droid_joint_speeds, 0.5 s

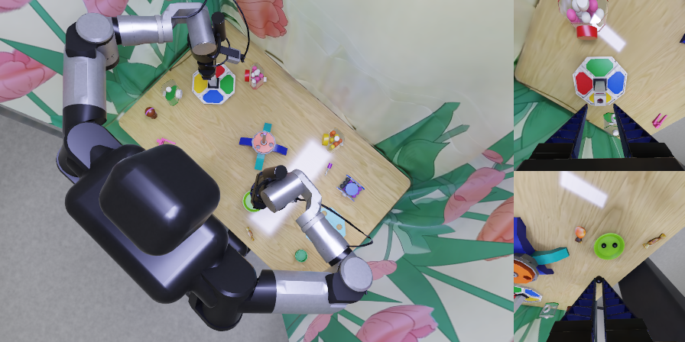R joints -59 -62 71 -126 -77 66 46, 205 -94 108, -14 22 -97, -86 -50 1, 13. L joints -68 66 -69 -83 85 75 104, 412 306 120, 1 -1 -100, -76 -65 0, 51. Camera 157 -153 1235, 9 8 -99, 68 -73 0

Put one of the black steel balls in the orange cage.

[-0.28, 0.29, -0.19, 0.59, -0.35, 0.24, -0.28, 0.94, 0.00, 0.00, 0.00, 0.00, 0.00, 0.00, 0.00, 0.49]
